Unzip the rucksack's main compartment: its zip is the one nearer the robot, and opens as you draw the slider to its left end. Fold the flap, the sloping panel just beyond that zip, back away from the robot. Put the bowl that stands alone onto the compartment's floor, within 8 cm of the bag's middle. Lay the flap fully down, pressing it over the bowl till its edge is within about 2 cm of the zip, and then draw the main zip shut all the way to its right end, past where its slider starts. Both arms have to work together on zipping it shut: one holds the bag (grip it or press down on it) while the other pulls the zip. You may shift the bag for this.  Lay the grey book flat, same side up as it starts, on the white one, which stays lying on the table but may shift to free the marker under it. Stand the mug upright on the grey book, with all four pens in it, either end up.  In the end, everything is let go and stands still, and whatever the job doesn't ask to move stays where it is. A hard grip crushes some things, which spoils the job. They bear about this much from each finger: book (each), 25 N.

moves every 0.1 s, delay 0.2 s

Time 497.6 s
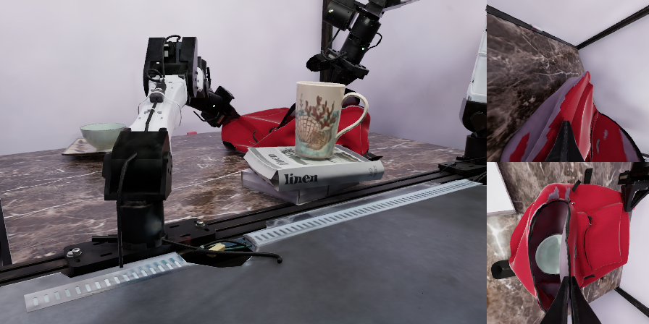C514 R552521523461589525456458580006 L493540564562538569556417496000

R507497491503503503500 L498506498
R507502490503503502506 L498507498
R505504491502502502500 L497507498
R502502494502502502500 L497507498
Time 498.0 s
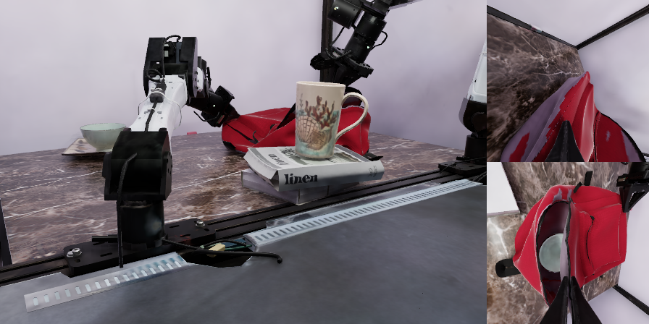C514 R554521520459587527457456579007 L494540564562537569556417495000

R501501496 L496507498
R502502496501502501506 L497507498
R503503495 L497507498
R504504494500501500500 L497507498
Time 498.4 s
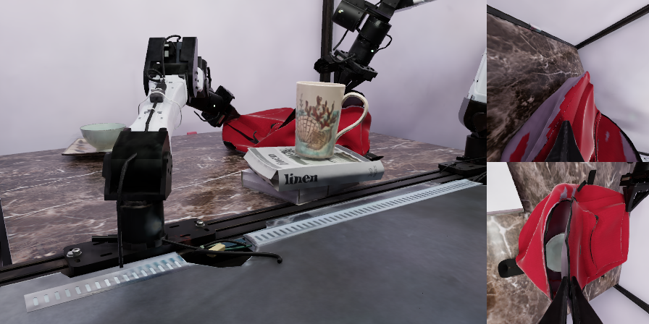C514 R555522519459587528457455578008 L494540564562537569556417495000

R503502495 L496507498
R502500497 L496507499
R500499497 L496507499497498500500
R500499498 L496507499
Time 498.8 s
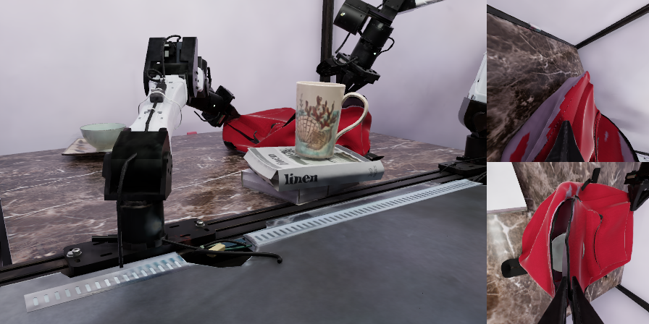C514 R557524518460587527457456578009 L494540564562537569555417495000

R499499498 L495507499497498500500
R499499498 L495507499497498500500
R499499498 L495507499497498500500
R499498498 L495507499497498500500
R499499498 L495507499497498500500
R499498498 L495507499497498500500
R499498498 L495507499497498500500
R499498498 L496507499497498500500
R499498498 L496507499497498500500
R499498498 L495507499497498500500
R499498498 L495507499497498500500
R499498499 L495507499497498500500
R499498500501501501517 L495507499497498500500
R498498502501501501517 L495507499497498500500
R494494506504500502513 L495507499497498500500
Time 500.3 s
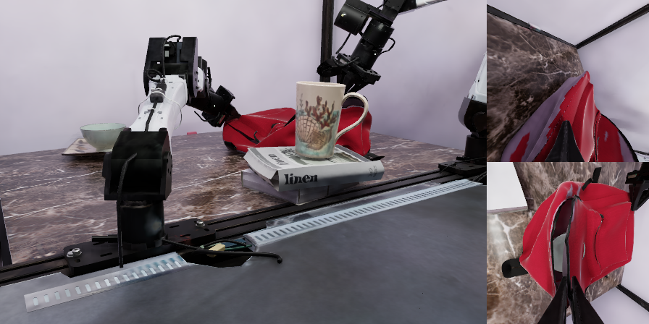C514 R558525516462589525456459580013 L494540564562537569555417495000

R475482515509498511500 L495507499497498500500
R471480517510498513500 L495507499497498500500
R471479517510498513500 L495507499497498500500
R484477509507496508500 L495507499497498500500
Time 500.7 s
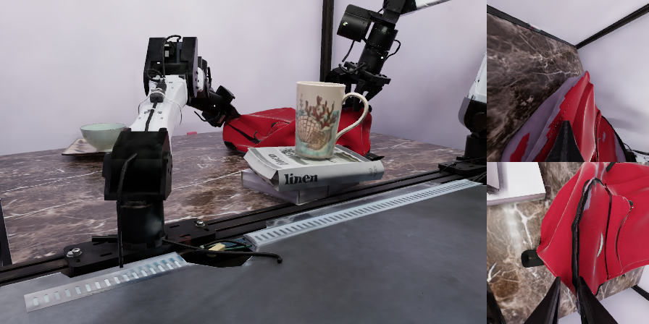C514 R564529513471594520454468583026 L494540564562537569555417495000

R496474501504494503500 L496507499497498500500
R500474499503494502500 L495507499497498500500
R493472498497491501495 L495507499497498500500
R480471500492488502495 L496507499497498500500
R453470516493489509492 L496507499497498500500
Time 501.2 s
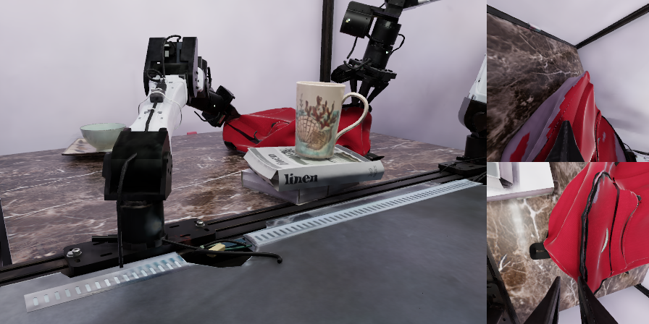C514 R572527510481597513450479584025 L494540564562537569555417495000

R437476531496491512492 L495507499497498500500
R442485531501492514492 L495507499497498500500
R444491533507494516493 L495507499497498500500
R446495534513496519494 L495507499497498500500
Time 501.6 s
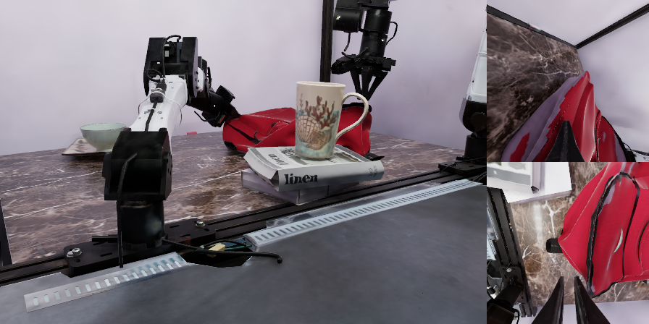C514 R567523511488599496448497585013 L494540564562537569555417495000

R449497534514497519495 L495507499497498500500
R451501534514498518495 L495507499497498500500
R454501532514498518495 L496507499497498500500
R458502529514498518500 L495507499497498500500
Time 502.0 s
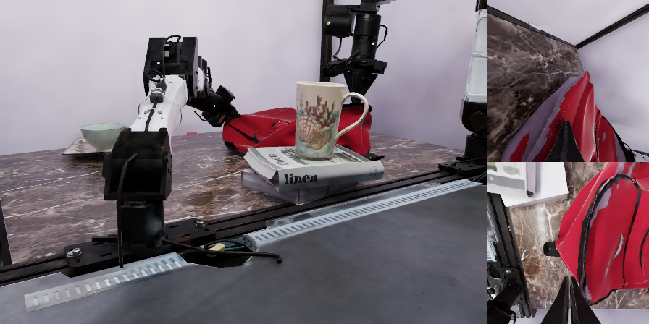C514 R565525512488599495448498585001 L494540564562537569555417495000

R460502527514498518500 L495507499497498500500
R460501525515498518500 L495507499497498500500
R460498525515497518506 L495507499497498500500
R460496524515497519500 L495507499497498500500
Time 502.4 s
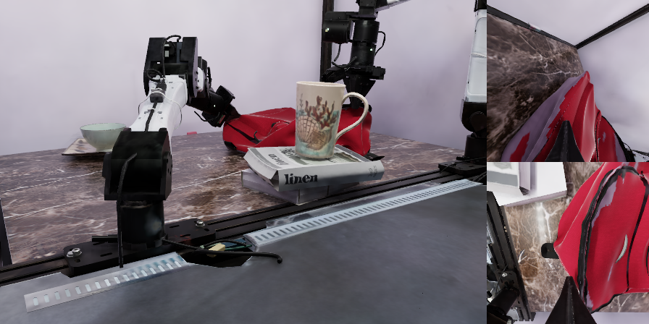C514 R566529512489599494448499585000 L494540564562537569555417495000

R459493525515497519500 L495507499497498500500
R460492524515497519500 L495507499497498500500
R461491524515497519500 L496507499497498500500
R462492522515497518500 L495507499497498500500
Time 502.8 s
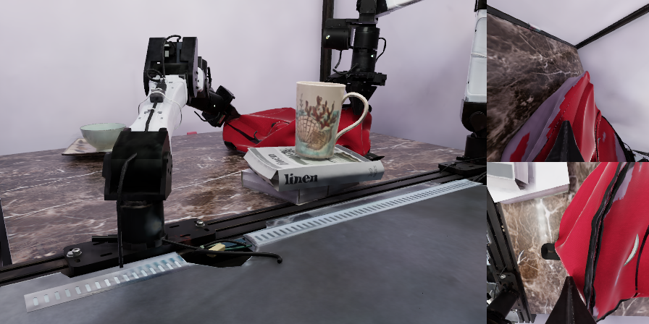C514 R567532511491599494448500586000 L494540564562537569555417495000

R462491522514497518500 L495507499497498500500
R460489523515497519500 L495507499497498500500
R459488524515496519500 L495507499497498500500
R458488524515496519500 L495507499497498500500
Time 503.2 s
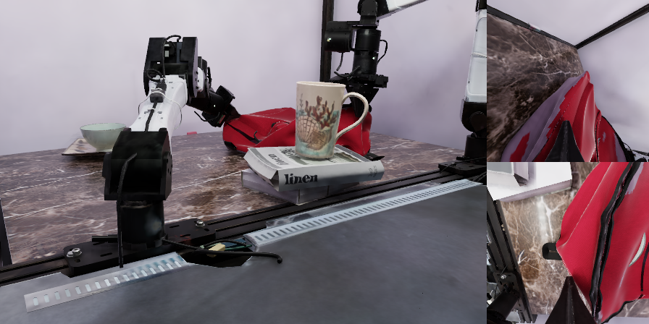C514 R568533511492599494449501586000 L494540564562537569555417495000

R458487524515496519500 L495507499497498500500
R458487524515496519500 L495507499497498500500
R459487523514496519500 L495507499497498500500
R461488521512497518500 L496507499497498500500
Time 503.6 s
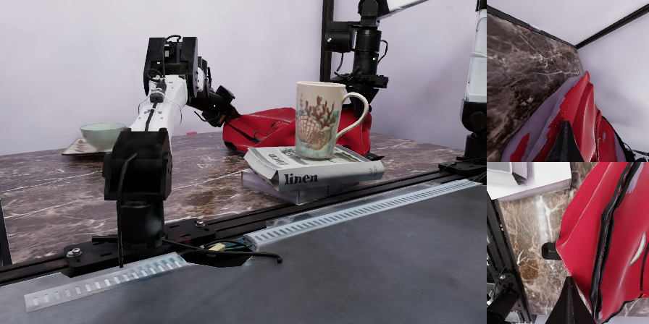C514 R568533512490599496449499586000 L494540564562537569555417495000

R464490518510497516500 L495507499497498500500
R467491516508498515500 L495507499497498500500
R470492514506499513500 L496507498497498500500
R471492513505500513500 L496507498497499500500
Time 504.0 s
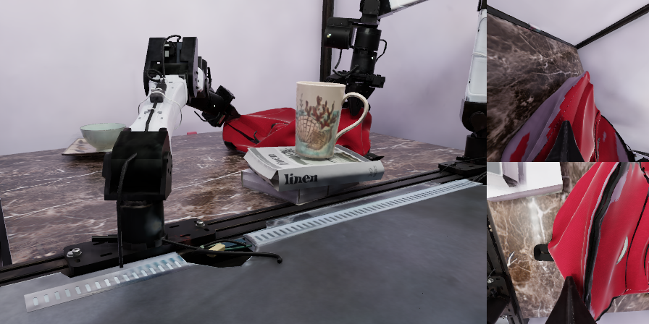C514 R565532514486599501446492583000 L494540564562537570556417495000

R472493512505501512500 L498507497497500499500
R474493511504501511500 L499507496496500499500
R477494510504501510500 L501507495496501499500
R481496508503501508500 L504507494495502498500
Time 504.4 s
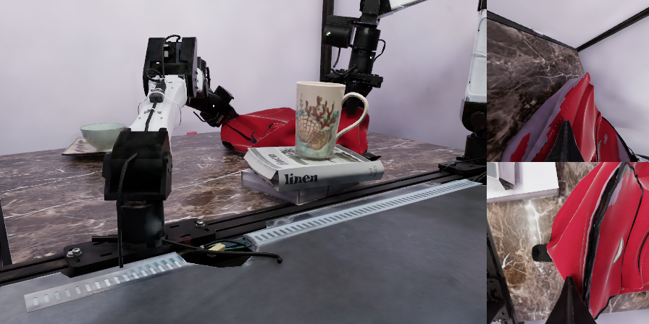C514 R563531515482598503446488583000 L492540565559537572557418495000

R486498506502501506500 L507507493495503498500
R490499504501501504500 L509507492495504498500
R492500503501501503500 L510507492495504498500
R495500502 L512506491495504498500
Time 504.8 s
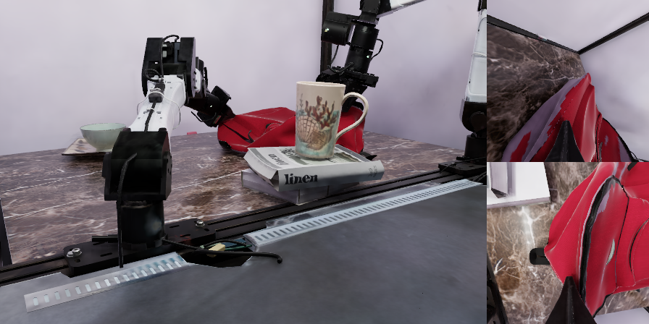C514 R559530516477597505446483583000 L490540566558537573557418496000

R497501502 L513506491496505497500
R499502501 L514506491496505497500
R500502500 L514506491496505497500
R501502500 L515505491495505497500
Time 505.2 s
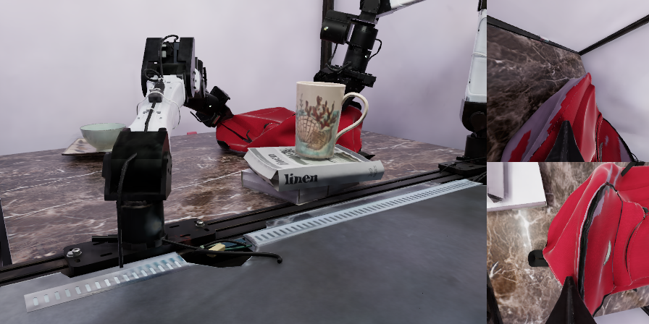C514 R557530517474596506447481583000 L489541566557537573558418497000

R502502500 L515505490495505497500
R503503499 L515505490495505497500
R503503499 L515504491495506497500
R504503499 L515504491495506497500
R504503499 L515504491495506497500
R504503499 L515504491496505497500
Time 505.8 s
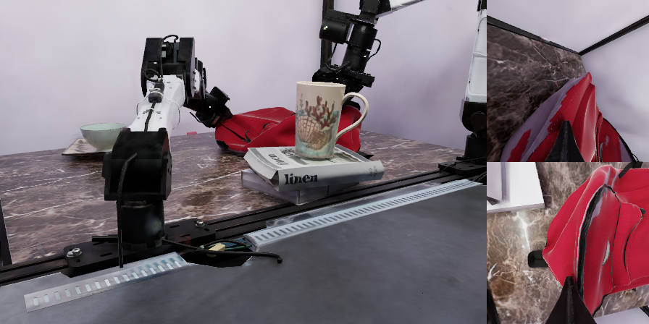C514 R557530517474596506447481583000 L489541566557538573558418498000

R504503499 L516504491496506497500
R515494493497500493490 L514507491495506497500
R527485488496501488500 L512510490493507497500
R528484487496501487500 L511511490493508497500
R521476485497502489533 L509510493495507497500
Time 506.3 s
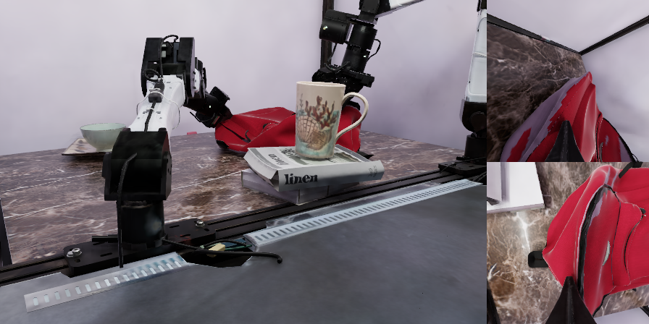C514 R557529517475597506448481583000 L489541566557539573558418498000

R512472483498503490533 L506509496496507497500
R497474481498502491525 L503509498497506497500
R487479481499502492500 L502507500498505498500
R484488480498501491500 L501507500499504498500
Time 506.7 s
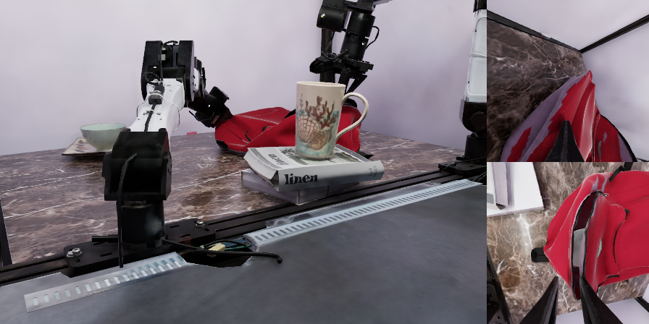C514 R553520517475596509450479584032 L488541566559539571557418498000

R495495482498501490500 L501507499499504499500
R493495483498499491500 L501507498499503499500
R491495484498498492500 L501507497498503499500
R482494484498496494500 L502507496498503498500
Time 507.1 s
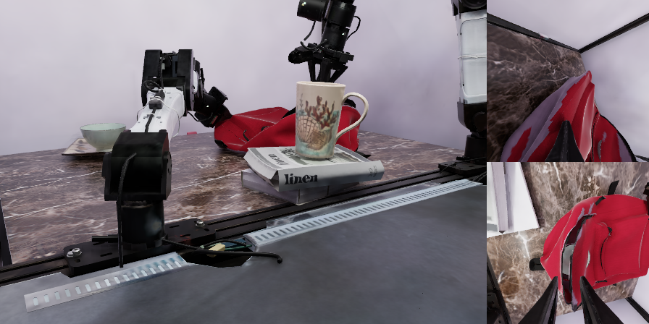C514 R542517514476596511450478584032 L488541567560538570557418496000

R488497484498496494500 L502507496498503498500
R489502488498495494500 L501507496498502498500
R487504491498495495500 L502507496498503498500
R479505493498494496500 L502507496498502498500
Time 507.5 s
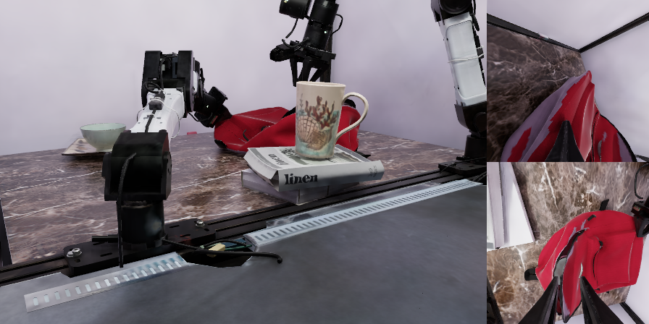C514 R530516512473596511448476582032 L488541567560538570557418496000

R485506492498494496500 L502506496497502499500
R487513494498494495500 L502507496497502499500
R487517497498494495500 L501507496497502499500
R486515499498494496500 L502507496497502499500
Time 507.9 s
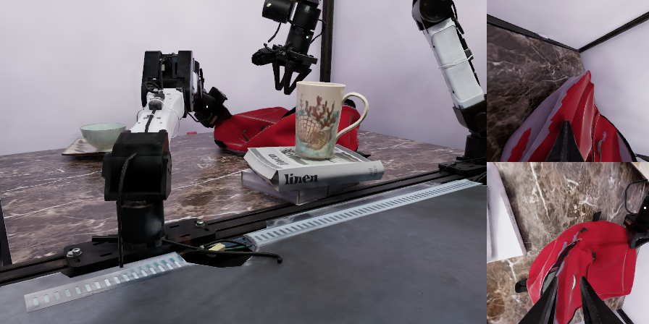C514 R520519514472595511448475582032 L488541567561538570556417496000

R484521502498495495500 L502506497497502499500
R488521503497496494500 L501507496497502499500
R491518504497496494500 L501507497497502499500
R495515503497497494500 L502507496498502499500
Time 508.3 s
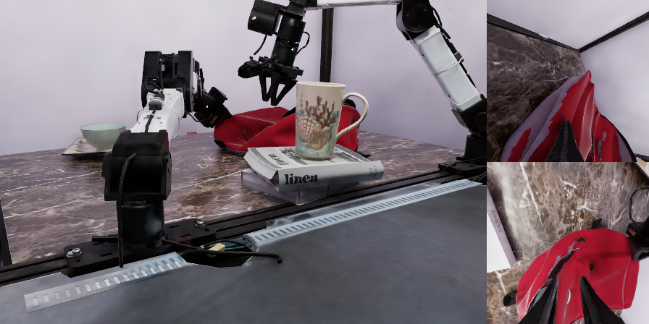C514 R510528516472596511446475580032 L488541567561538570556417496000

R500510502497497494500 L502506496498502499500
R503506502497497495500 L502507497498502499500
R507504501497497494500 L502504497
R511504499497497493500 L502507496497502499500
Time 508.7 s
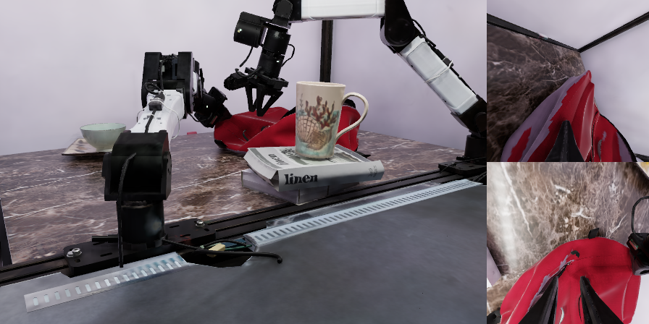C514 R503532517471595511446474580032 L488541567561538570556417496000

R511504499496497493500 L502506496497502499500
R514505498496497493500 L502506496497502499500
R514505498496497493500 L502506496497502499500
R514505498496497493500 L502506497498502499500
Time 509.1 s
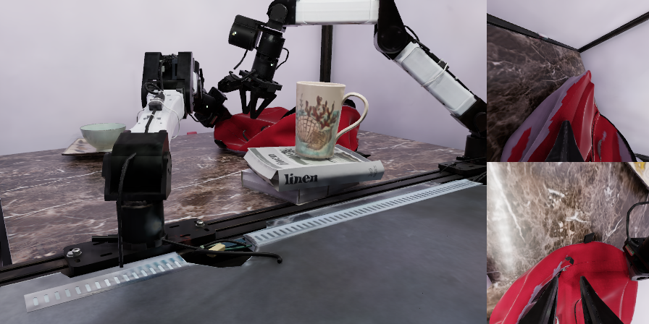C514 R500534519470595512446473580032 L488541567561538570556417496000

R513503497496497493500 L502506497
R515502496496497493500 L502506497
R518500495496497493500 L502506497
R520499494496497492500 L502506497
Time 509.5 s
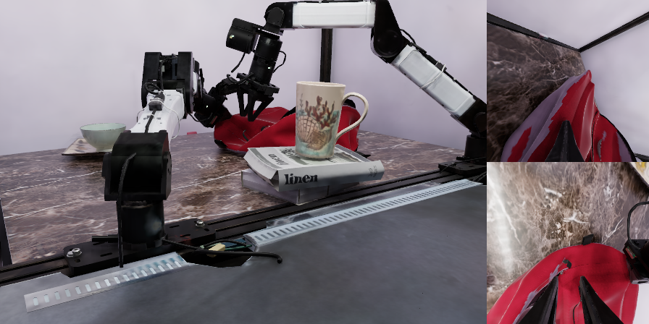C514 R499535520470595512446473580032 L488541567561538570556417496000

R520498494496497492500 L502506497
R520498494496497492500 L502506497
R519499495496498493500 L502506497
R516501496497498494500 L502506497
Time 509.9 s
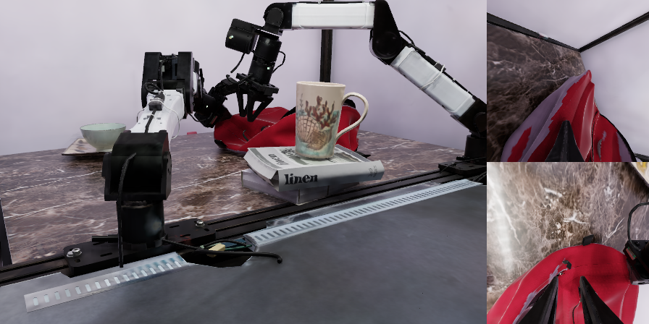C514 R500535519472595511445475579032 L488541567561538570556417496000

R513500496498499495500 L502506497
R509500497499499497500 L502506497
R506499497 L502506497
R503498498 L502506497
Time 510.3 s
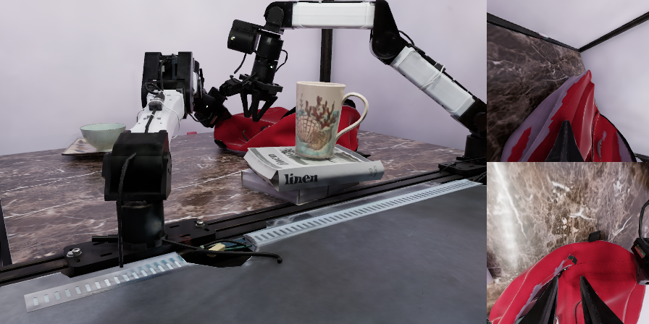C514 R503536519476597508442479579032 L488541567561538570556417496000

R500494499 L502506497
R498490500 L502506497
R498489500 L502506497
R498491500 L502506497
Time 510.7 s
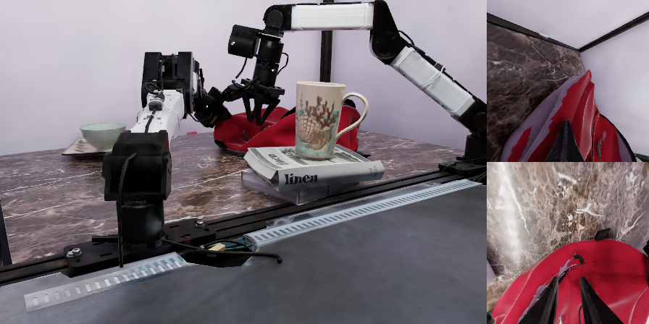C514 R504538518478597507442481579032 L488541567561538570556417496000

R498494500 L502506497
R498500501 L502506497
R498504501 L502506497
R498505501 L502506497
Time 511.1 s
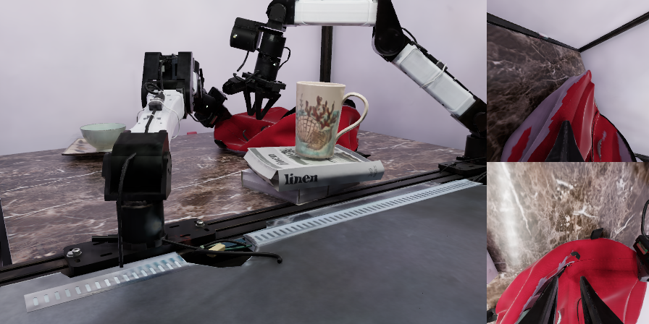C514 R504534518476597508443479579032 L488541567561538570556417496000

R498505501 L502506497
R508494500499500499491 L501499497499501498500
R519483499498499500491 L500491498500500497500
R529471497497499500482 L500484498501499496500
R534459500497498503484 L499476498501499496500
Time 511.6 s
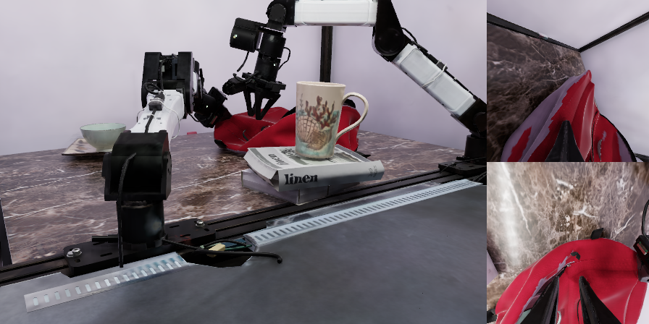C514 R506535518478597507442481579024 L488541567561538570556417496000

R533453505498498506486 L498472498500498496500
R533463506498498504491 L498468498501498496500
R534476507498498502495 L498462497502499496500
R536486508 L497456497504499497500
